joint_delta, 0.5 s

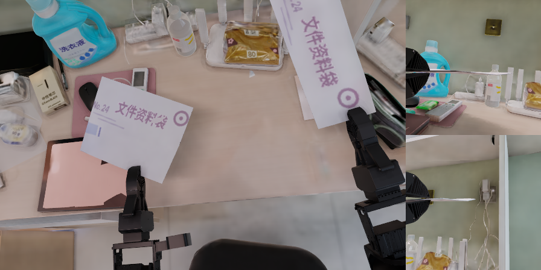R joints 40 -19 -9 -154 -112 5 -5, 378 -196 270, 93 30 21, 20 6 -98, 2. L joints 67 28 -8 -151 -76 34 20, 283 276 138, 99 13 3, 4 -7 -100, 2. Camera 150 5 882, 29 14 -95, 5 -99 -13

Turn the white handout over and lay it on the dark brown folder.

R500500500500500500500498 L526362470513379670364498
